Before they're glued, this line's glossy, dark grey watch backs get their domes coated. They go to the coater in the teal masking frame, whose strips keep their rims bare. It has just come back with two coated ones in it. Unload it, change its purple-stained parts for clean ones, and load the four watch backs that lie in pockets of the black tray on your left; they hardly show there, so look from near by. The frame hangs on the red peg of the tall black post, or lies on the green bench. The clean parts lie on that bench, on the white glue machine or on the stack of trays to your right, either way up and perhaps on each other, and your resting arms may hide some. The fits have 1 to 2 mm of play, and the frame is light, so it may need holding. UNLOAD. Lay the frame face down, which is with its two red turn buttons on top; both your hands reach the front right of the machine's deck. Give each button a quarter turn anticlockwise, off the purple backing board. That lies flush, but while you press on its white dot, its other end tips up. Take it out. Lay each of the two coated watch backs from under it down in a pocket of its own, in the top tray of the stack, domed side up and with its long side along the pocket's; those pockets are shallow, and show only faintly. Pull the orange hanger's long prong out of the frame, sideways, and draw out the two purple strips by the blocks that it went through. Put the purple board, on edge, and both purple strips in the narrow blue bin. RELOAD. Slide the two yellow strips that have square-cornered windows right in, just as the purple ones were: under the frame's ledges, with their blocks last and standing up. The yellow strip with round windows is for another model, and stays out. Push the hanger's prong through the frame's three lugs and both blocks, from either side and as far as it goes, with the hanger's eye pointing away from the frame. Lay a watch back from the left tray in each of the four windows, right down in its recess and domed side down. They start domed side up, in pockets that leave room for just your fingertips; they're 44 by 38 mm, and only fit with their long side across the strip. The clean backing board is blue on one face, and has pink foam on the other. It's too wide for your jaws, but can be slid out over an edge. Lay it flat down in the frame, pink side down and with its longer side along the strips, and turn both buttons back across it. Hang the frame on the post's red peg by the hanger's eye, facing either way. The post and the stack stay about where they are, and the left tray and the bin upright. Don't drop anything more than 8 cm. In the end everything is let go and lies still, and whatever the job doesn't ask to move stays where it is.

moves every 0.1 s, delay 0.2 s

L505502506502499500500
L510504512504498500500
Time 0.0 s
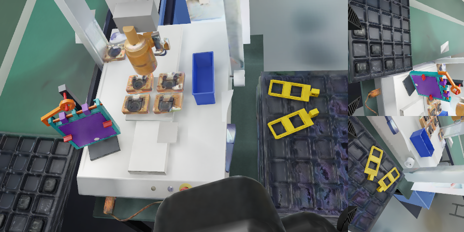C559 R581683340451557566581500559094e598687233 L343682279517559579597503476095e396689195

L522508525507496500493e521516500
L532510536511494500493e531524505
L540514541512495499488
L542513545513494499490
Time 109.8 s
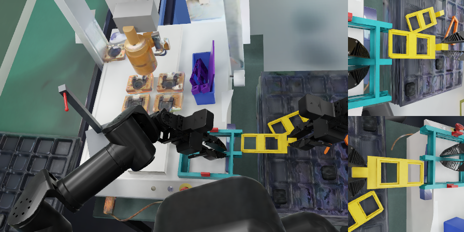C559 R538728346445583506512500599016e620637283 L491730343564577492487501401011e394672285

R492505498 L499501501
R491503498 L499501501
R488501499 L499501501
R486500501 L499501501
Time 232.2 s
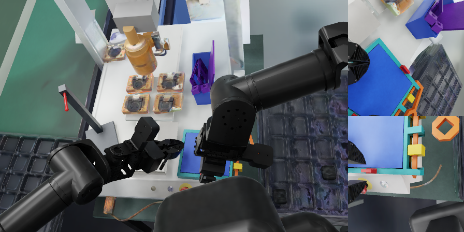C559 R476721326474596505485501401026e561634335 L462723348560568542558499419000e371658262

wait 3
R500506502500501500500 L500505500
R500512503499502499500 L500510500
R500516501 L500514500499500501500
R500515500 L501514500
R501509498 L500510500
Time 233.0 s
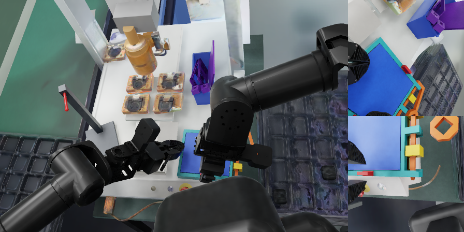C559 R476724327475597505483501401026e560635335 L462725348560568542558499419000e371659262

R500503498 L499508500
L499505500
L499504499
L499504499
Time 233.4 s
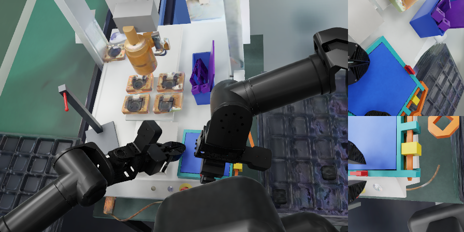C559 R476727327475597505483501401026e560637336 L462728348560568542558499419000e372660262

L499504499
L499504499
L499504499
L499504499
L499504499
R500500500500500500474 L499504499
R500500500500500500474 L499504499
R500500500500500500483 L499504499
R500500501500500500495 L499504499
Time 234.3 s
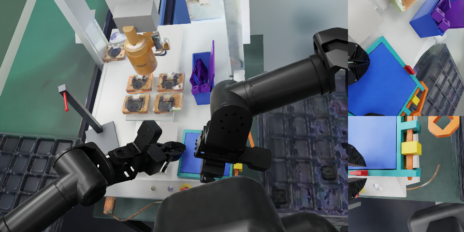C559 R476727326475597505483501401012e560637336 L462728348560568542558499419000e372660262

R500500501500500500495 L499504499
R500500501500500500495 L499504499
R501500501500505500495 L499504499
R501500501501510500495 L499504499
R501500502501520500495 L499504499
R501500502501529500495 L499504499
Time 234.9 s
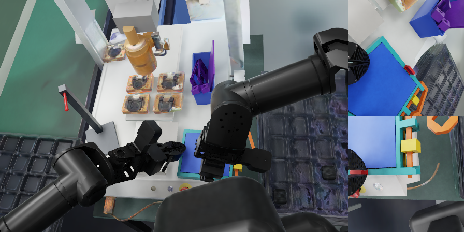C559 R476727326475597506478501402006e560637336 L462728348560568542558499419000e372660262

R501501502501536501495 L499504499
R502501502502540501495 L499504499
R502501501502541500495 L499504499
R502501501501542500495 L499504499
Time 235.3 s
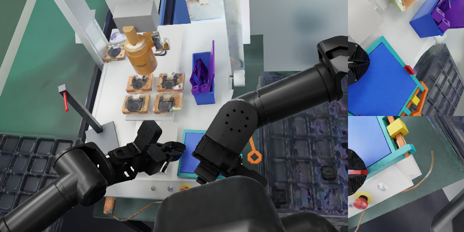C559 R477727327481596518437502423006e563642335 L462728348560568542558499419000e372660262

R502501501501542500495 L499504499
R502501500501541500495 L499504499
R501501500501537500495 L499504499
R501501500501533500495 L499504499
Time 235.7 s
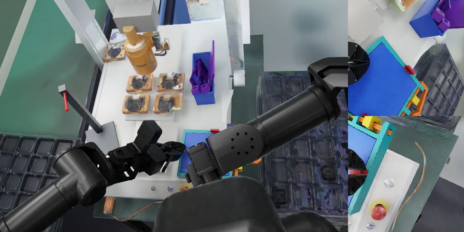C559 R478727327497596528403504475006e562652334 L462728348560568542558499419000e372660262

R501501500501523501495e479497503 L499504499
R500501500501513501495e483487505 L499504499
R500500501501505500521 L499504499
R500500501500501500521 L499504499
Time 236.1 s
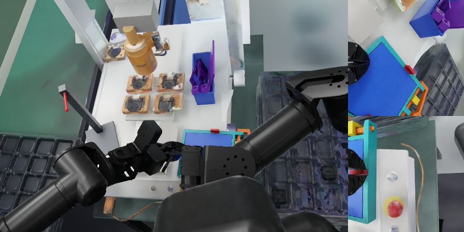C559 R478727327508596528402503517006e554656334 L462728348560568542558499419000e372660262

R500500500500500500517 L499504499
R500500500500500500507 L499504499
L499504499
L499504499
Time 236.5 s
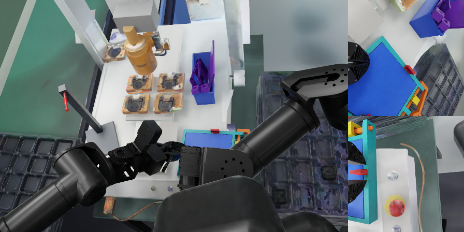C559 R478727327509595529402503520025e552655334 L462728348560568542558499419000e372660262

L499504499
L499504499
R500492500 L499504499
R499485500500498500500 L499504499
R500482508500487500500e511471505 L499504499
R503485515499478500500e523462504 L499504499
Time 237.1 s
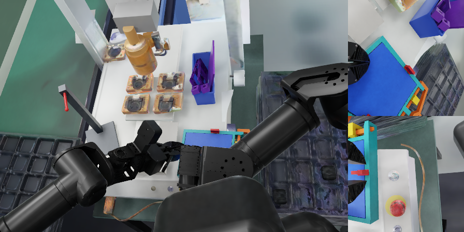C559 R478725327509595528402504519025e553653335 L462728348560568542558499419000e372660262

R506489526500471500500 L499504499
R507496529500466500500 L499504499
R508499532500466500500 L499504499
R509499532500465500500 L499504499
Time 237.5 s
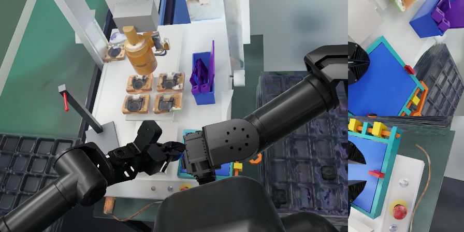C559 R479721333498596528402503481025e561641335 L462728348560568542558499419000e372660262

R509499533500465500500 L499504499
R509499534500466499500 L499504499
R509499533500466499500 L499504499
R508499532499465499500 L499504499
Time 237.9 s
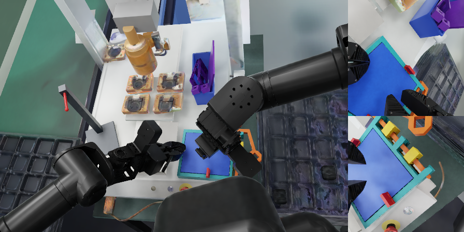C559 R482721345483596521427501432025e567632334 L462728348560568542558499419000e372660262

R506498528499469500500 L499504499
R505498524500473500500 L499504499
R503499515500481500500 L499504499
R501499508500489500500 L499504499
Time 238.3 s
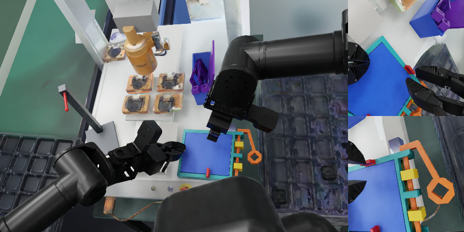C559 R485722357475597508469500405025e564629334 L462728348560568542558499419000e372660262

R501499504500495500500 L499504499
L499504499
L499504499
L499504499
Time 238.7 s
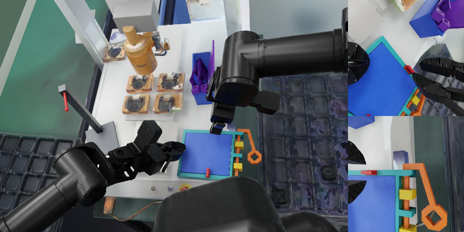C559 R485721360474597504483500401025e564628334 L462728348560568542558499419000e372660262

L499504499
L499504499
L499504499
L499504499
R499506500 L499504499
R498512501 L499504499
R500516500 L499504499
R501516500 L499504499
R501510501500501500474 L499504499
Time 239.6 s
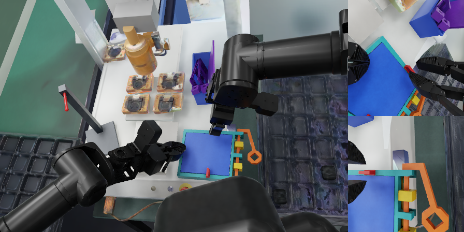C559 R485724360474597504484500401025e564629334 L462728348560568542558499419000e372660262

R501503501500501500474 L499504499
R500500501500501500483 L499504499
R500501501500501500495 L499504499
R501501501500501500495 L499504499
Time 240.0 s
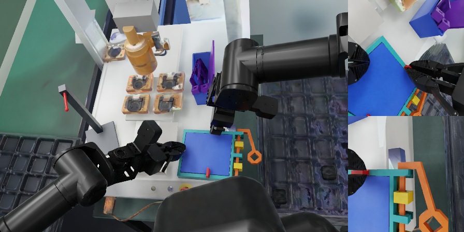C559 R485727360474597505484500401006e563631335 L462728348560568542558499419000e372660262

R501501501500500500495 L499504499
R500501500501505500495 L499504499
R500500500501510500495 L499504499
R500500500500520500495 L499504499
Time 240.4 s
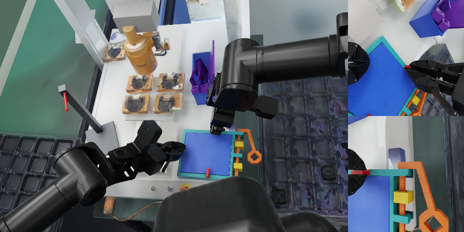C559 R485727360474596505482500402006e563631335 L462728348560568542558499419000e372660262

R500501499500529500495 L499504499
R499501499501536500495 L499504499
R499501499501540500495 L499504499
R499501499502541500495 L499504499
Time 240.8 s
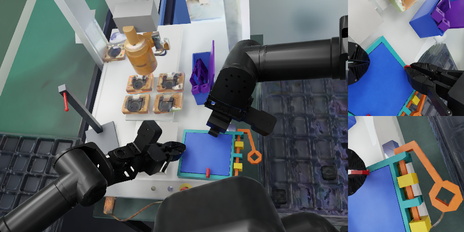C559 R485727360478596515449502414006e565635335 L462728348560568542558499419000e372660262

R498501499502541500495 L499504499
R498501499501541500495 L499504499
R498501499501541501495 L499504499
R498501499502536501495e492524499 L499504499
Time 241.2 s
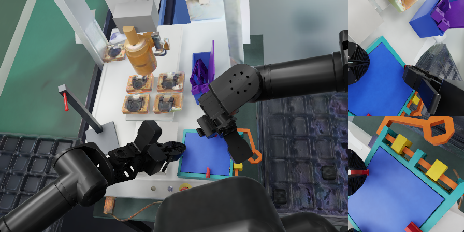C559 R484727359492596527408504461006e567642334 L462728348560568542558499419000e372660262

R498501499502532500495e487521500 L499504499
R498501499501523500495 L499504499
R498501499500513500495 L499504499
R499501500500506500521 L499504499
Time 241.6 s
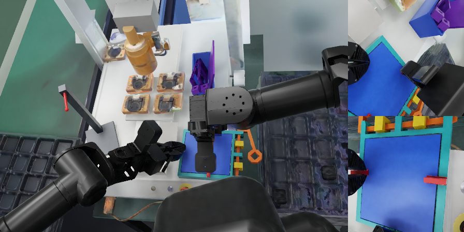C559 R484727359507595529401503511006e564649334 L462728348560568542558499419000e372660262

R500501500500502500521 L499504499
R500500500500500500516 L499504499
R499500500500500500507 L499504499
L499504499
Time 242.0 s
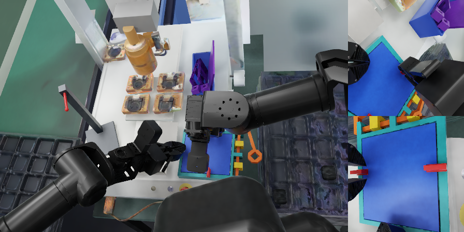C559 R484727359509595529402504520019e562651334 L462728348560568542558499419000e372660262

L499504499
L499504499
L499504499
R500493500500499500500 L499504499
R500486500 L499504499
R499482500500498501500e502482502 L499504499
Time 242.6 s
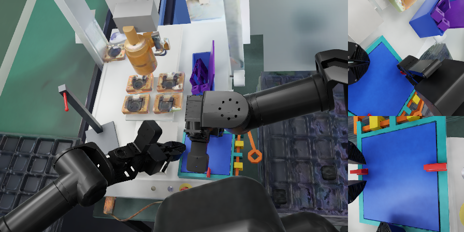C559 R483727359509595529402504520026e562650334 L462728348560568542558499419000e372660262

R499482500e502480502 L499504499
R500489502 L499504499
R500497500 L499504499
L499504499
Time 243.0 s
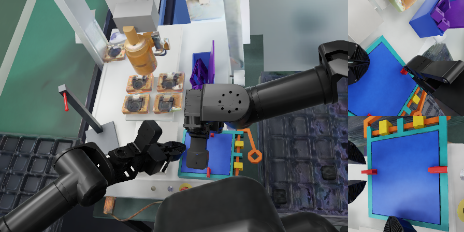C559 R483721359508595529402503518026e563645335 L462728348560568542558499419000e372660263

L499504499
L499504499
L499504499
L499504499
L499504499
L499504499
R507498500 L500496499497501502500
R515496500 L502488499496503503500
R532492499 L510482491497514510500
R546490497 L517477485498523516500
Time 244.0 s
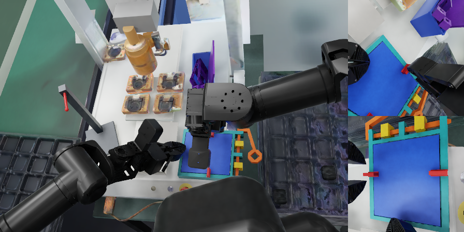C559 R485720359508595529402503518026e566644334 L462727347559571539558498418000e373658265

R555493497e551485480 L521478482498526518500
R558498496e553487474 L520483480498527520500
R556504496 L519491480498527519514e529477540
R552510496 L518496482498525518508e532479536
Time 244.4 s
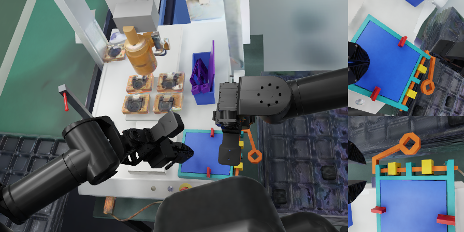C559 R505717358508595529402503518026e583641327 L469721339550585516528502404000e378650277

R536509497 L514501484498519515526
R523505498 L510501490499516511521
R509502499 L506502493499512509529
R503501500 L505501495499509507520
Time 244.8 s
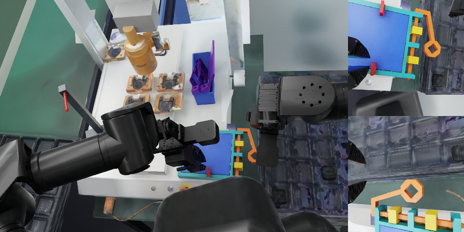C559 R523720357509596528402503518026e598640317 L476720332533594500497501400012e389642290

L502499498500505504512
L500499502501501501505
L500499502
L500498501
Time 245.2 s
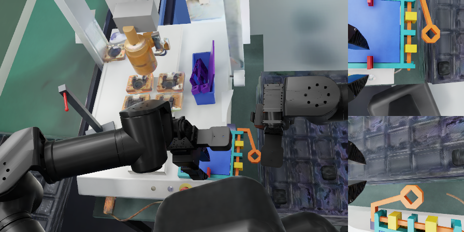C559 R525720356508596528402503518026e600640316 L478721329524597495484498401041e396637295

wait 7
L501505499
L502510499501499500500
L504516497
L506519495
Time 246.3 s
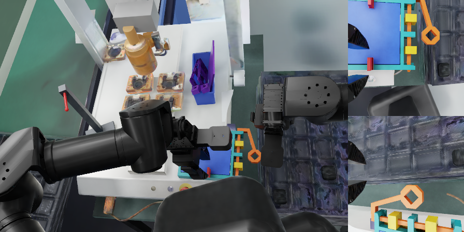C559 R525720356508595529402503518026e600640316 L478722330524597496485500401042e396638295

L504515497
L501509498
L501504499500500499460
L501503499500500499460
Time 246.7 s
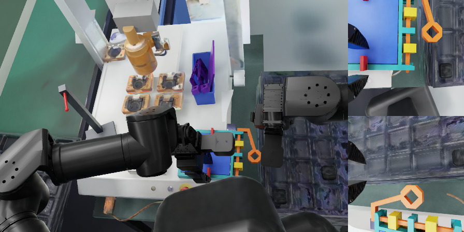C559 R525720356508595529402503518026e600640316 L479727329524597497485500401042e397641296

L500502499499500500469
L500502501500500500477
L500502501500500500477
L500502501500500500477
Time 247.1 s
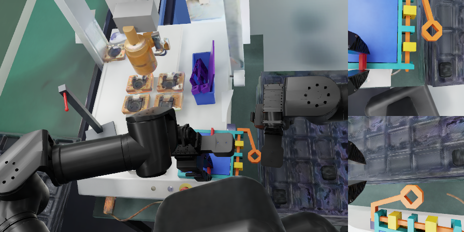C559 R525720356508595529402503518026e600640316 L479728328524597496485500401025e396642295

L500502501
L500502501
L500502501
L500502501
L500502501
L500502501
L500502501
L500502501
L501494501500500497490
L501486501499500493490
L501474500498500489490
L500466501498500487490
L496463502502497486490
L492464501504493485490e466509465
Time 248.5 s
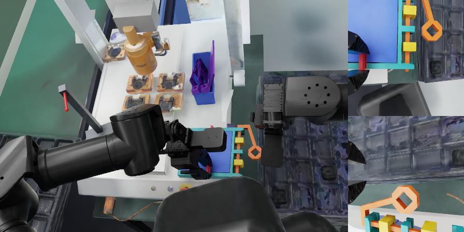C559 R525720356508595529402503518026e600640316 L479721328535593493485499401025e390641291

L485470499509487485490e462515454
L481476497513482486490
L478477493513481488490
L478477493513481488490
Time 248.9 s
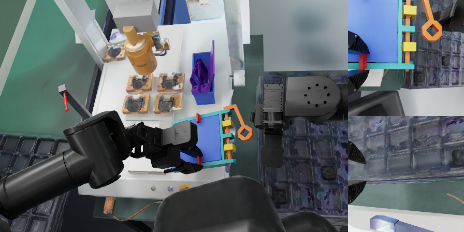C559 R525720356508595529402503518026e600640316 L474707329554584510501511401025e376644274

L478478495514481487490
L477479495513480487490
L476483495513480488490
L476486497513481488490
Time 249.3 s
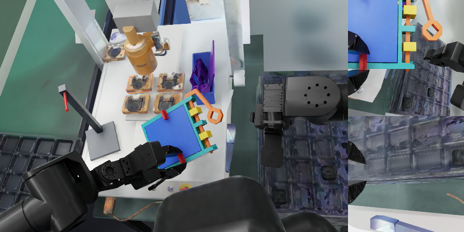C559 R525720356508595529402503518026e600640316 L464698328560568543534528410025e365645248

L476493499512481487490
L475496501512480487490
L474502502512480488490
L474505503512480488490
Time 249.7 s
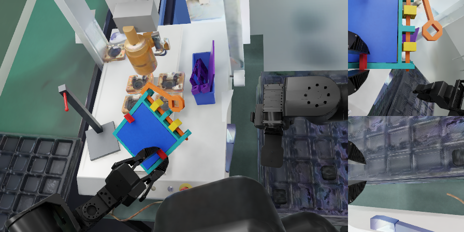C559 R525720356508595529402503518026e600640316 L452691329552544573564536432025e363644226

L472511505511480487490
L471513508511481487490
L472518511511481487490
L472520513512480487490
